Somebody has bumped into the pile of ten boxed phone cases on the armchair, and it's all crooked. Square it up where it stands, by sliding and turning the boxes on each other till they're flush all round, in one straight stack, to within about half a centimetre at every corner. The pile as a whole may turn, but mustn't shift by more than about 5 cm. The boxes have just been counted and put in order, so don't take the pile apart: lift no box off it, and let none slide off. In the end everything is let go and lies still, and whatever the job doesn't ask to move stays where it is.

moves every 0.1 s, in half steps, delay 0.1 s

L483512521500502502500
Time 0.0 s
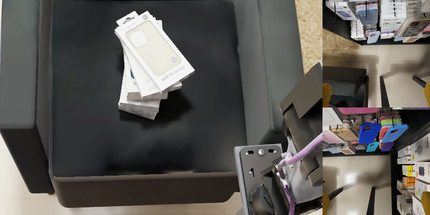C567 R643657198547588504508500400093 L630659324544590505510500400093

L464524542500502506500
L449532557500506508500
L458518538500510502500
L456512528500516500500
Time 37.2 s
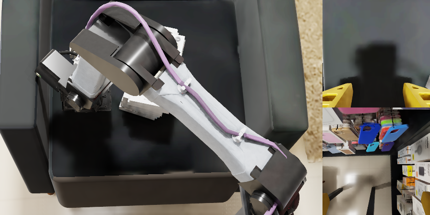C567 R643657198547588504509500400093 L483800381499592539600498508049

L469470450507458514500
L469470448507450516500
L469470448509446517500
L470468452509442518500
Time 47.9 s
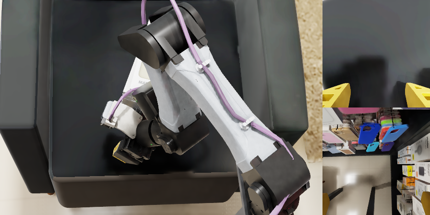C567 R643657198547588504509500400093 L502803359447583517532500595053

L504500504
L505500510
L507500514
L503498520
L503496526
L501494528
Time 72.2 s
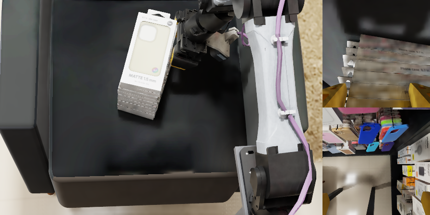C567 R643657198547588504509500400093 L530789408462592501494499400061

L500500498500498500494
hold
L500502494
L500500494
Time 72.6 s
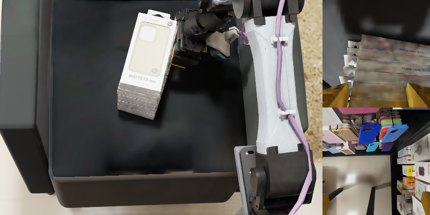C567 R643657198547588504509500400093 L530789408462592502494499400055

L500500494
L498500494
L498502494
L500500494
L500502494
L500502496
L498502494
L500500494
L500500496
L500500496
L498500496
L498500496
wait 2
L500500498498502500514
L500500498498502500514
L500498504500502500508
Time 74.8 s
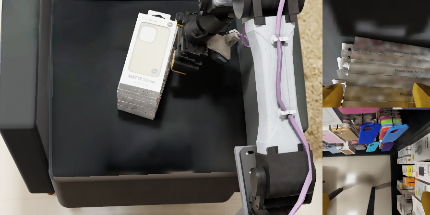C567 R643657198547588504509500400093 L531789406462593499495497400072

L519496519504506500509
L523498519504508500500
L523476519504508500500
L521454519506506500500
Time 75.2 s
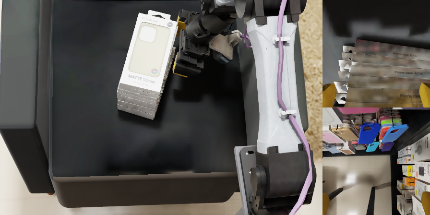C567 R643657198547588504509500400093 L532789406462593499493497400083

L517424515508498498500
L515394521512490497500
L518362541523476489500
L521350549529464483500
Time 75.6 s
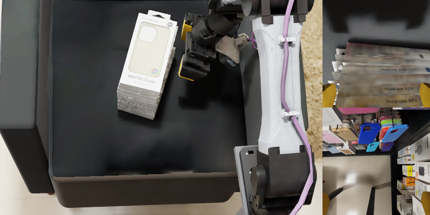C567 R643657198547588504509500400093 L535784403463593496494493400083

L530348538531454478500
L535352522527450473500
L503380512524450471490
L469406512524452471490
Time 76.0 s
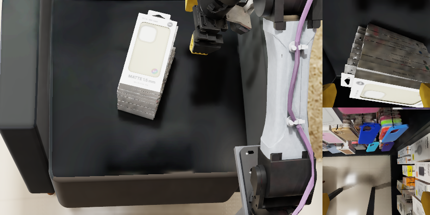C567 R643657198547588504509500400093 L537763408469595500512504401081

L455434514521460475494
L435450521521462477488
L430452534525466479488
L423452550531468480493
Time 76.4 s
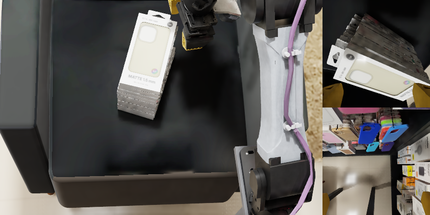C567 R643657198547588504509500400093 L529758404479598496533504406065

L441458549529476485500
L440466543527478485488
L438470539525478483489
L426472540525474481494
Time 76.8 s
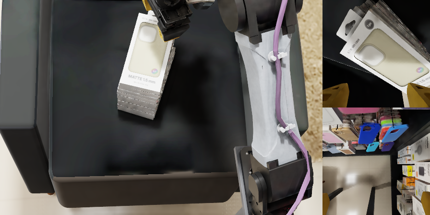C567 R643657198547588504509500400093 L517755406484599501546508412054

L436478537523476483500
L432486529519476483488
L435488527519476481488
L424486534521474481494
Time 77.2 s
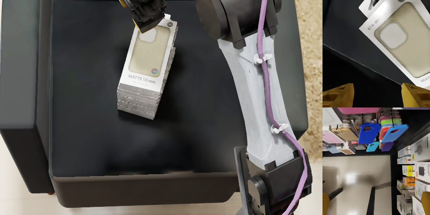C567 R643657198547588504509500400093 L505753407489599505557511418043

L438484531521478483500
L434494531521474483500
L438506533521474481500
L428518540523470479500
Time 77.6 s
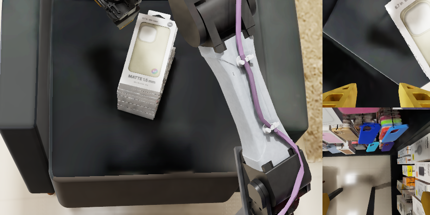C567 R643657198547588504509500400093 L494753409494599509567511427040

L446512533519476483500
L460526532519476483500
L474540539521474483500
L472558547525470481500
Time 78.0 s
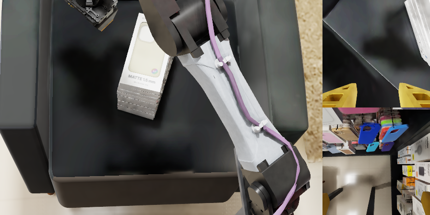C567 R643657198547588504509500400093 L484759410499599512577509436040

L480572547527466479500
L484572547529464481500
L479562549531462486500
L479556557535460488500
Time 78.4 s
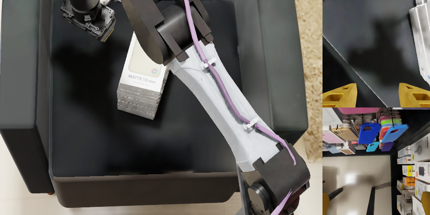C567 R643657198547588504509500400093 L485774410508599514586501448040

L483556561539458488500
L483542561537462490500
L489550554534466492500
L498560542530470492500
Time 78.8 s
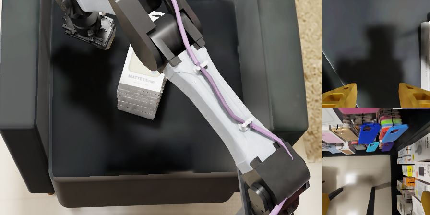C567 R643657198547588504509500400093 L485786412510597522593498464040

L496544536526478493500
L502546530524486495500
L502542530522492497500
L496526534522494499500
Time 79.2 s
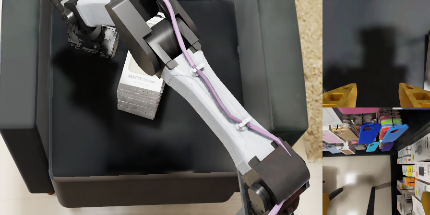C567 R643657198547588504509500400093 L487795412511596526596496473040

L500526530520496501500
L500522532520498501500
L506518540522500501500
L510516543520502501500
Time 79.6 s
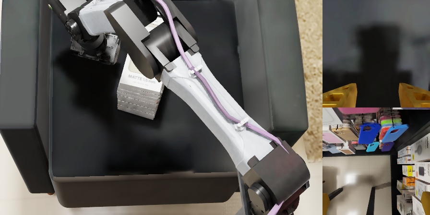C567 R643657198547588504509500400093 L488801411511596527597496475040

L512512545518502501500
L513504549520504501500
L505496552520504501500
L501490554520504501500
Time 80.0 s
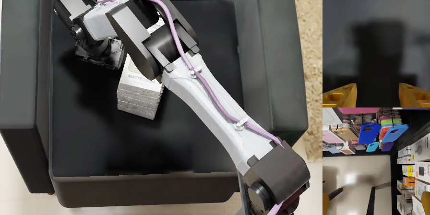C567 R643657198547588504509500400093 L491805410512596526596495474040

L501488554520502501500
L503486556522504501500
L507486556520504501500
L503486554520504501500
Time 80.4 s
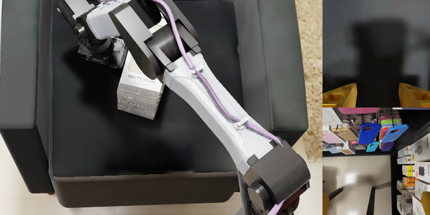C567 R643657198547588504509500400093 L493806412512596526596496472040

L499486550520502501500
L493484548522500501500
L492482546520500501500
L492482546520500501500
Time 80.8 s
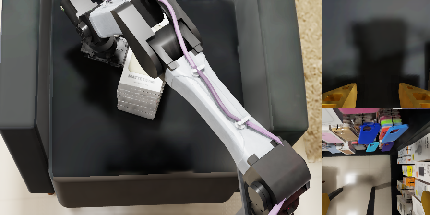C567 R643657198547588504509500400093 L494806413512596526596496471040

L492482546520500501500
L492484542518500501500
L492486534514500503500
L495492522510500503500
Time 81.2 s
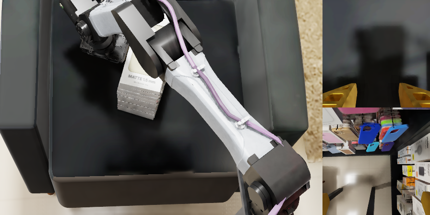C567 R643657198547588504509500400093 L493805416512594532596497471040

L500498508
hold
L500502496
L502504492
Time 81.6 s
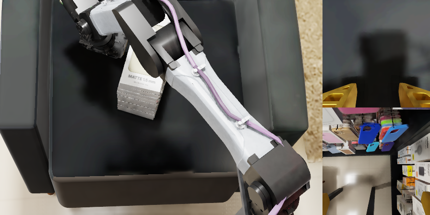C567 R643657198547588504509500400093 L493804419511593536596500471040

L502504492
L502504492
L502504492
L502504492
L502502494
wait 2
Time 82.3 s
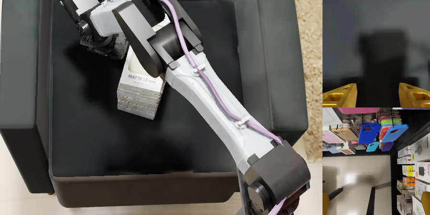C567 R643657198547588504509500400093 L493804418512593535596499471040

hold
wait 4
L498498500498500500540
L498498500498500500540
L498498500500500500526
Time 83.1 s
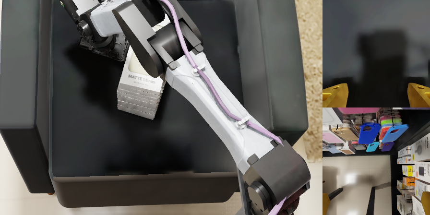C567 R643657198547588504509500400093 L493804418512593535596499471068

L498498500500500500505
hold
hold
hold
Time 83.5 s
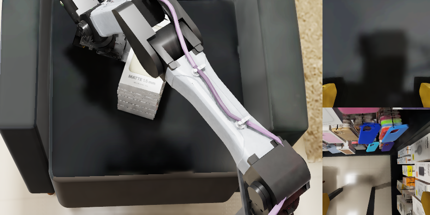C567 R643657198547588504509500400093 L493804418511593535596499471083

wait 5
L500498502500500500480
L500498500498500500480
L498498502500500500489
L496496504
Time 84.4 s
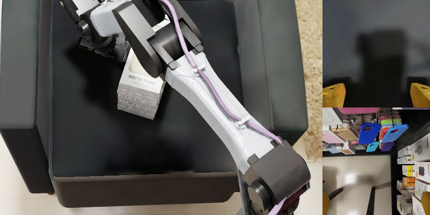C567 R643657198547588504509500400093 L494805418512593534596498471064

L494496506
L496496508
L488496503502500502488
L482498497502498502488
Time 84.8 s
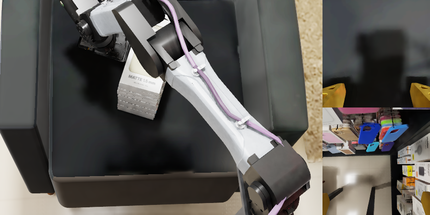C567 R643657198547588504509500400093 L493804418512593535596498471061

L475502485500494500493
L469506472498492500500
L460484466496492500500
L458464462494496502500
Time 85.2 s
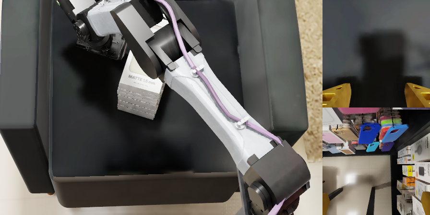C567 R643657198547588504509500400093 L490804418511593535596499473052

L472442470494502504500
L485418485494508506500
L486400499496512508500
L484392505497514510500
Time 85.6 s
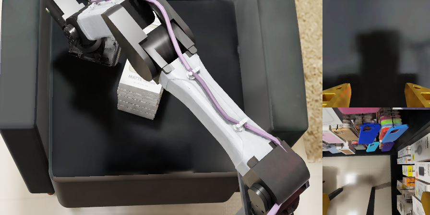C567 R643657198547588504509500400093 L487800412511594532597497475052

L486398499495514510500
L495410490494514508500
L497418484492512506500
L499420482492512506500
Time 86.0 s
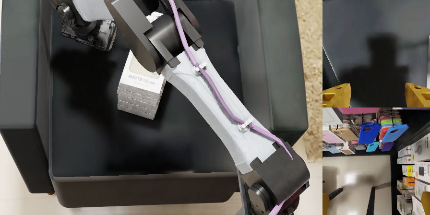C567 R643657198547588504509500400093 L484786414509595531595501470052

L497420482494510506513
L495418484494510506513
L495422486496510506522
L495426486496510506515
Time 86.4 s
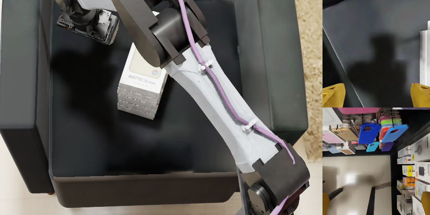C567 R643657198547588504509500400093 L484776413508595529594502466068

L495434484496508506522
L495440482496506506514
L497456482496504504508
L497468484
